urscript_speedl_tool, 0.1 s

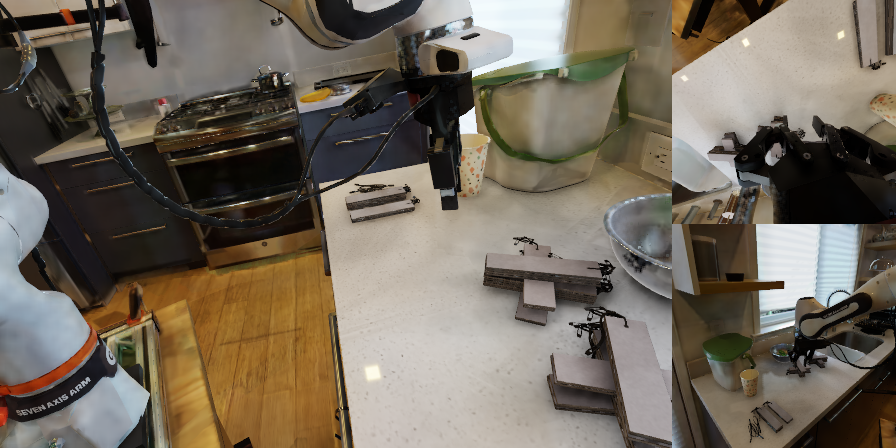R 126 246 470, 8 100 -4, 35 1 94, 49. Camera 369, -8 49 87, 99 17 0

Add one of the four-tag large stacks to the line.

speedl(in_tool([-0.074, -0.032, 0.001, 0.00, 0.04, 0.09]), a=5)
rq_move(112)
